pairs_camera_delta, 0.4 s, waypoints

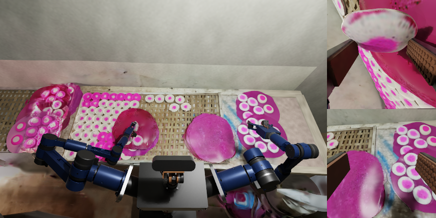R 543 79 1113, -2 -31 95, 100 6 4, 75. L -223 131 1400, 15 -34 93, -37 85 37, 60. Camera 1352, 0 -51 -86

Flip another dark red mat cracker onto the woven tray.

R: position x=+0 y=+0 z=+0 rotation rx=+0.1 ry=+0.0 rz=+0.0 | L: position x=+35 y=-37 z=+5 rotation rx=-2.1 ry=+20.5 rz=-43.1 grip=-16
